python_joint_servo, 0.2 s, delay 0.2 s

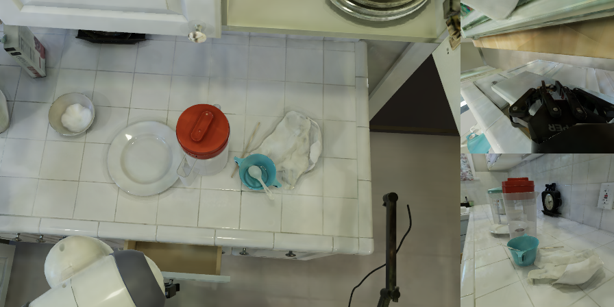R joints 15 21 18 -165 -81 139 114, 194 43 78, 13 -57 -81, 3 82 -57, 32. Camera 229 -123 1378, 27 0 -96, 2 -100 0
arm.servo_j([0.255, 0.366, 0.309, -2.882, -1.413, 2.425, 1.987])
arm.gripper.move(0.032)

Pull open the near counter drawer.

arm.servo_j([0.251, 0.340, 0.348, -2.932, -1.324, 2.468, 1.967])
arm.gripper.move(0.000)
